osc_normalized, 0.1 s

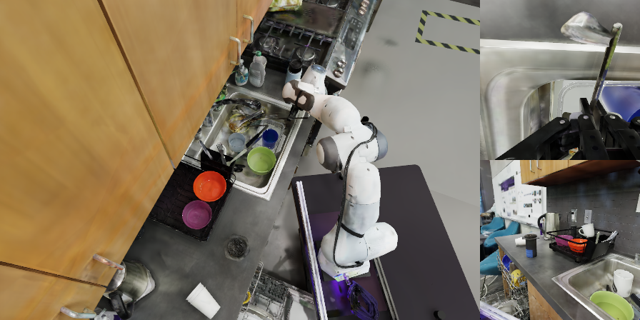R 686 83 153, -3 21 -98, -90 41 12, 8. Camera -182 421 1445, 45 -4 -89, -10 -99 0

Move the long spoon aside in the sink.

[-0.017, -0.036, 0.026, -0.013, 0.006, 0.000, 0.99]
